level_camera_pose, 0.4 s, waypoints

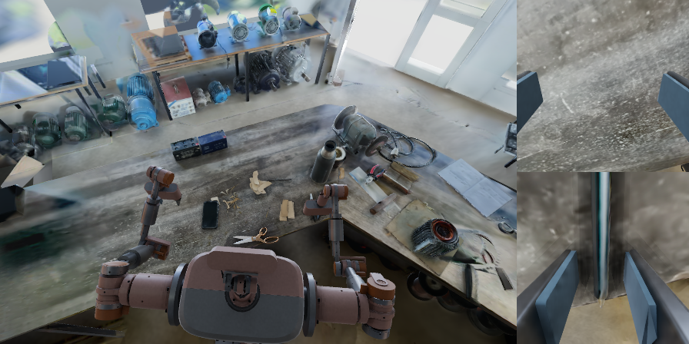R 313 1376 594, 0 100 0, 100 0 4, 29. L -415 1254 618, -1 100 3, 100 1 -7, 78. Camera 1388, 1 84 54, 100 -1 0
R578844399500600500600500504029 L396814404499600503600501493078

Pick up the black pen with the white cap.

R578844399500600500600500504000
